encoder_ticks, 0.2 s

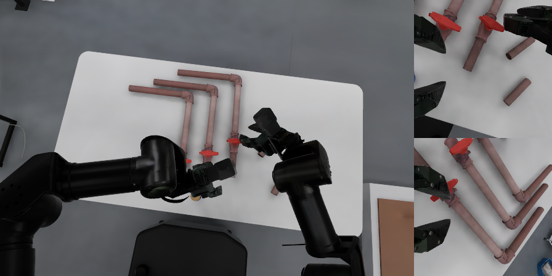R joints -44 -30 37 -86 -8 62 46, 583 -155 89, 34 45 -83, 77 -64 -3, 38. L joints -80 23 -90 -97 98 60 23, 403 -70 106, 14 -37 -92, -90 -44 4, 52. Camera 358 -42 964, 20 3 -98, 14 -99 0
1547,1712,2471,1069,1957,2749,2577,38,1135,2306,1019,939,3164,2728,2306,52

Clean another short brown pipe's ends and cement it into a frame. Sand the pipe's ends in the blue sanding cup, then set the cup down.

1588,1726,2415,1011,1949,2823,2510,39,1106,2291,1013,913,3060,2789,2196,56
